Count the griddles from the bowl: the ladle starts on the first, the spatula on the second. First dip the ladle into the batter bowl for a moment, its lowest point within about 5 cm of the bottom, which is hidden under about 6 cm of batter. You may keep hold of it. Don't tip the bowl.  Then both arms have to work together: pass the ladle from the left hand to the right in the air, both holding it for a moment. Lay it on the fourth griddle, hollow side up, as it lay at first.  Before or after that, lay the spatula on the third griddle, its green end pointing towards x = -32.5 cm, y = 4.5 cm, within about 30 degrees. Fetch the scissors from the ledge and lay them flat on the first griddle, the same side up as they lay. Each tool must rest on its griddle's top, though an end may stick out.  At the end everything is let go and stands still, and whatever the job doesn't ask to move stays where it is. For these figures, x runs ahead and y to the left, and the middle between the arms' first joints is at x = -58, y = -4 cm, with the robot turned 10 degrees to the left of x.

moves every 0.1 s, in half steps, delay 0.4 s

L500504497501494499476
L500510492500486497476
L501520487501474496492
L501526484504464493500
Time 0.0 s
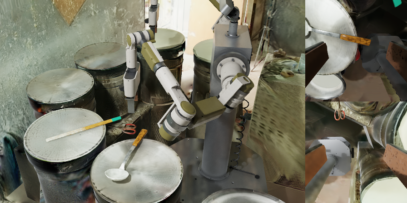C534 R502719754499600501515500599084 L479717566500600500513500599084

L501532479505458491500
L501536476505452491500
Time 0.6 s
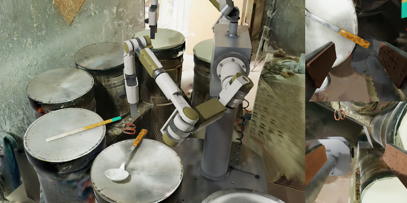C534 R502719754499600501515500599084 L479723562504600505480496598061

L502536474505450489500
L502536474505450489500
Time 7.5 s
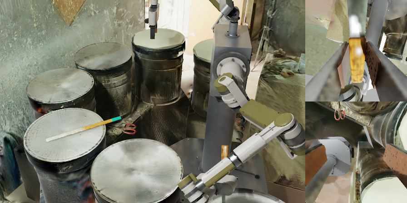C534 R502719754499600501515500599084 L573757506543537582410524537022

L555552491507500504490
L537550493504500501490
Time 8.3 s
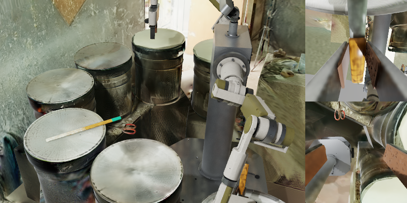C534 R502719754499600501515500599084 L591778502542530586409510541022

hold
hold
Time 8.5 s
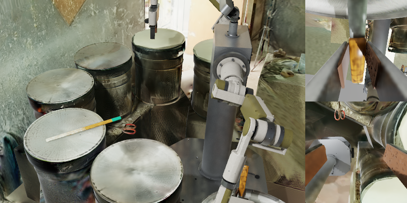C534 R502719754499600501515500599084 L591781502542530586409510541022

hold
L499484499
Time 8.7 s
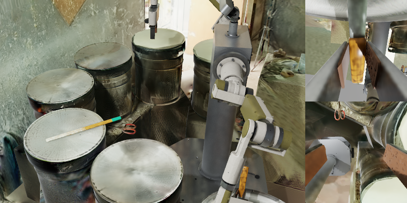C534 R502719754499600501515500599084 L591781502542530586409510541022

L497468500
L482446508497498497490
L469428515497496494490
L453434524495494490490
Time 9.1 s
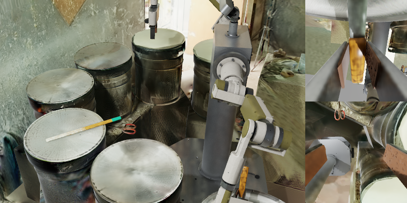C534 R502719754499600501515500599084 L592781502542529586409510541022

L437444532492492485490
L437448535491494483490
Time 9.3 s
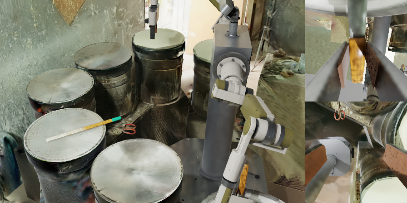C534 R502719754499600501515500599084 L591777502542529586409511540022

L443452534490496485490
L449454534490496485490
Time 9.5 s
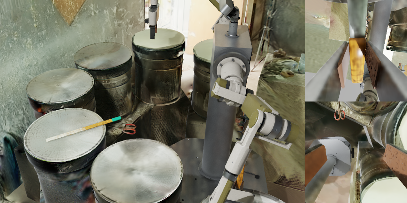C534 R502719754499600501515500599084 L587769505541529586409515539022

L453456536490496485490
L454460534488496486490
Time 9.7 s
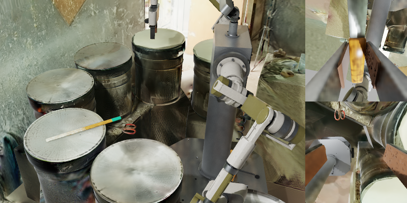C534 R502719754499600501515500599084 L580763508541528587409523535022

L459462533485498486490
L460464534484500488490
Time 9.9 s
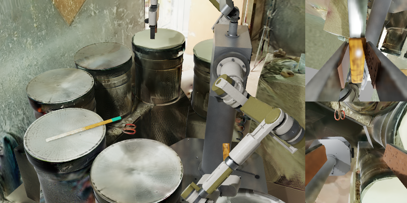C534 R502719754499600501515500599084 L574757512542529586411531533022

L459466535484500488490
L459468535481500488490
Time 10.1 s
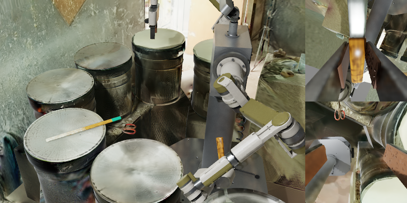C534 R502719754499600501515500599084 L570753516542530586413539530022

L456468535480502489490
L452468540478504491490
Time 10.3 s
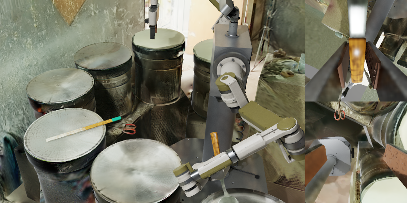C534 R502719754499600501515500599084 L566748520544532584415546527022

L448468544476504494490
L440466553474508495490
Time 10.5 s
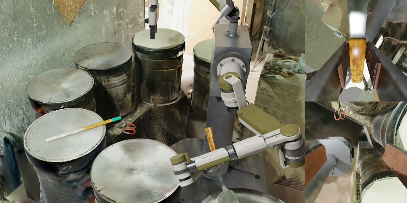C534 R502719754499600501515500599084 L562745523545535582418553522022

L431464562474512498490
L429462573475516501490
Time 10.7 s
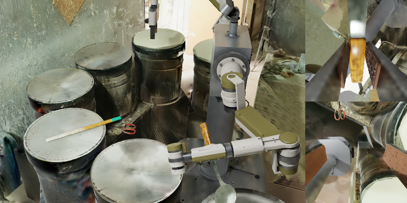C534 R502719754499600501515500599084 L557741527548539579422559518022

L431464580476520502490
L435470587480524503490
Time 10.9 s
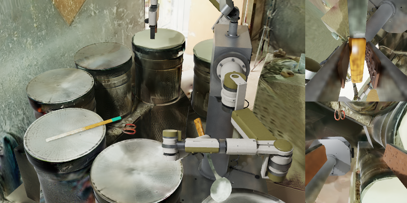C534 R502719754499600501515500599084 L551738532551545574424564513022

L438474593483524506490
L441482595486524509490
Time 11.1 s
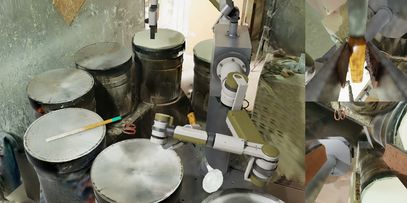C534 R502719754499600501515500599084 L544734539554551566426566510022

L441488598488524510490
R495502490499496501475 L440496597491524513490
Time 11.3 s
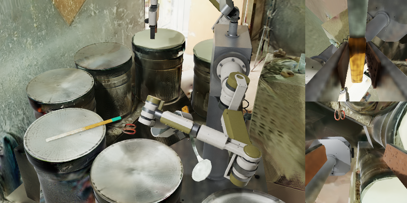C534 R502719754499600501515500599084 L537730548559557557426566510022

R494502480499492504475 L438502598495524514490
R487504464499486507492 L437508600498522517490
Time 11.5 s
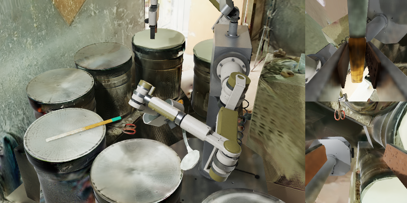C534 R502719754499600501515500599084 L530728558562562549425565512022

R481508447496480510500 L434512600499522518490
R476510431496474513500 L434516600499524518490
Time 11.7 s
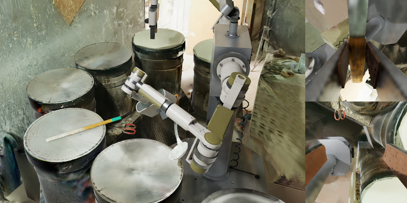C534 R501719754498600500515500599076 L523727569562566541423562516022

R473512420496470516500 L434518603501524520490
R473512415493468516500 L434520603503522520490
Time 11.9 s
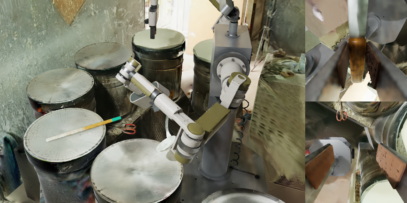C534 R500719751496600499511501599061 L516727579561571535421558522022

R473512415493468516500 L434520603503522520490
R473512415495468517500 L436522604503522520490
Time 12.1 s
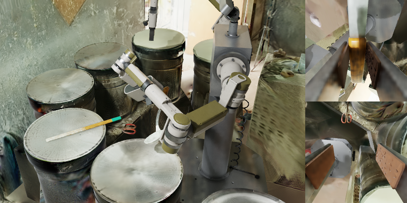C534 R498720745492600497502503600060 L509728590559575530419552528022

R473512415495468517500 L437522605505522521490
R474512413495468517500 L439522607504522523490
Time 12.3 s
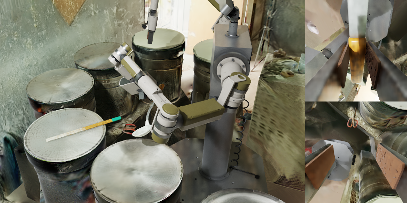C534 R495721735486599494490505599060 L501730601555579526418545536022

R474512413493468516500 L439520607502522521490
R474512413493468516500 L440520608502520521490
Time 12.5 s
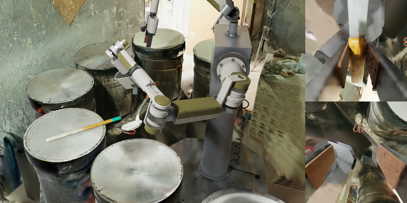C534 R491722726480597489478506597060 L493732611551583524418538543022

R474512413495470517500 L441522607504518523490
R476514417496470519500 L441522604504520523490
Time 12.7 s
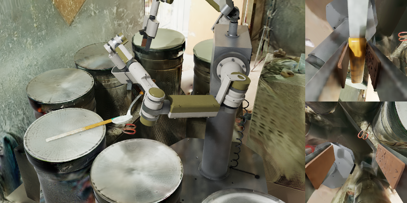C534 R488723717475596484465507594060 L486735622545587521419530550022

R479516417495470517500 L443520605504520523490
R481524436495480511500 L451518599503516520490
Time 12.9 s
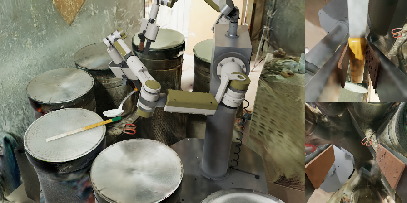C534 R485724707471593478454506588060 L479737634540590519421523557022

R483532454499488507500 L456518588503514520490
R488530469500494503500 L471514560503510514490
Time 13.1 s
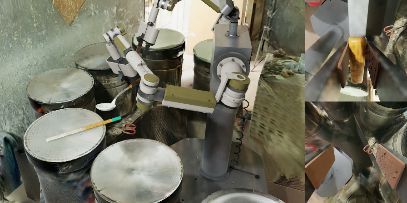C534 R482726698467591473443504582060 L472739645533593518424515563022

R492526485 L484508537500506508490
R496514493 L494504519
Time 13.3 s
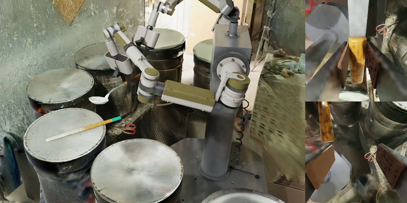C534 R480727689465588468435502576060 L465741656526595517427507568022

R500504497 L502502507
hold
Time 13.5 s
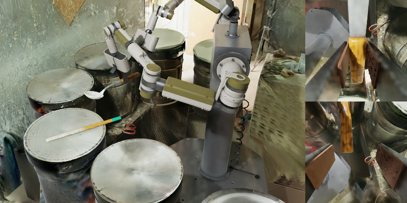C534 R478731685464587466432501573060 L461743664520596517431502572022

hold
hold
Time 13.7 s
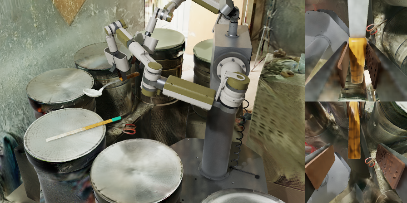C534 R477733684464587466432501573060 L459743667518597517432500573022

R493516496500500500486
R487530491500500500486
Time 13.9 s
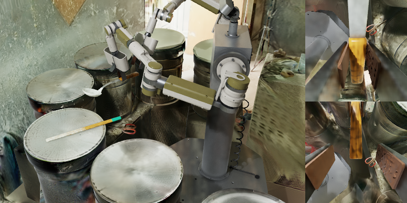C534 R477733683464587466432501573060 L459744667518597517432500573022

R484544485500500500495
R482552481
R488542483
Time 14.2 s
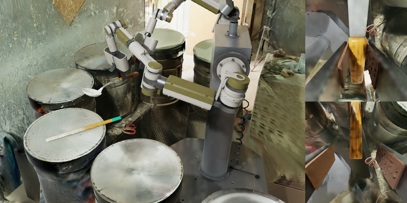C534 R477734683464587466432500573055 L459744667518597517432500573022

R491528489
R496514493500500500460
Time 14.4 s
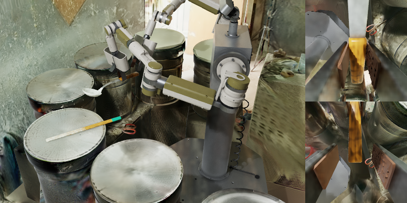C534 R475737682464587466432500573047 L459744667518597517432500573022

R499504499500500500460
R500502500500500500474
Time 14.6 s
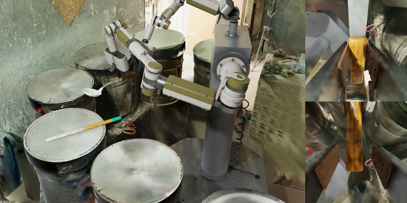C534 R473743680464587466432500573046 L459744667518597517432500573022

R500500500500500500474
R500500500500500500474
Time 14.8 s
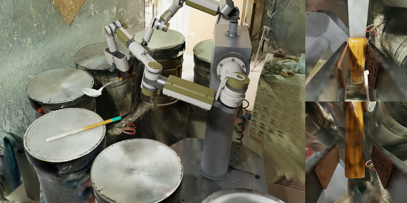C534 R472745679464587466432500573036 L459744667518597517432500573022

hold
hold
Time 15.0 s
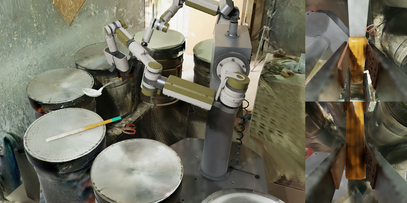C534 R472745679464587466432500573026 L459744667518597517432500573022

hold
hold
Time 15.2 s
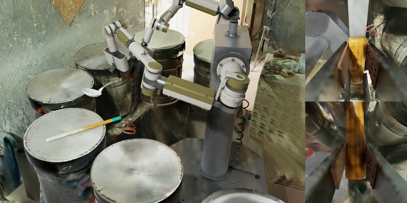C534 R472745679464587466432500573026 L459744667518597517432500573022

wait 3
L500498500500500500539
L500498500500500500539
L499500499500500500525
hold
L497484497
L493470496
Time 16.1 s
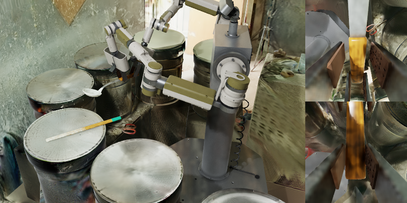C534 R472745679464587466432500573026 L459744667518597517432500573047

R496500513500506500490 L488452486499500501500
R492500526500512500490 L487436479497502503500
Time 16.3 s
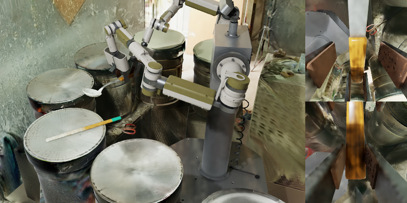C534 R472745679464587466432500573026 L459744667518597517432500573060

R485502551501522499490 L487456464492504509500
R480504574501530499490 L488484451486506515500
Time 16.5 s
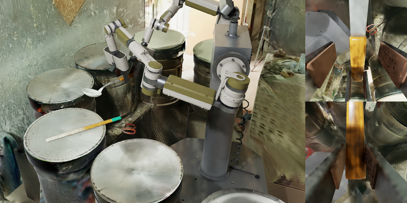C534 R472745679464587466432500573026 L459742667518597517432500573060

R475504591500538500490 L492506435482512522500
R471504601500542500490 L492516424480512525500
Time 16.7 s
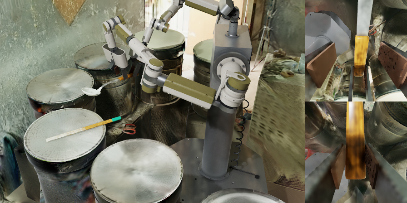C534 R471745681463587467435500576026 L457736665518597516432500573060

R471504604501544501490 L497522415478514526500
R474504604500544503490 L496522414480512528500
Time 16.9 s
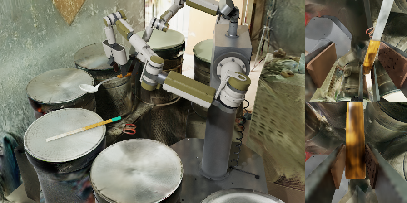C534 R469746687460587472442500582026 L457732661514598512434500575060

R475506603500542503490 L497524410481512526500
R475506606501544501490 L500526409483514527500
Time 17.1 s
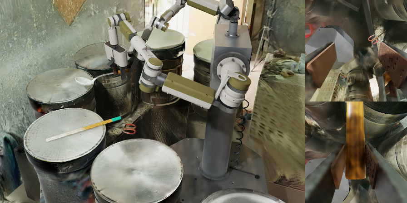C534 R466746698456587478456500590026 L456733654506600504437500578060

R475508606500544500490 L498526411483514530500
R475508606500544500490 L501528411481516532500
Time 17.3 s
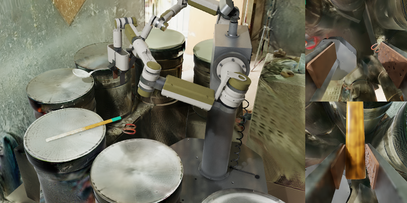C534 R463746709453587486472500596026 L455735645495600496441500581060

R477514604499544499490 L504530408483514530500
R475518603497544497490 L502530404485514530500
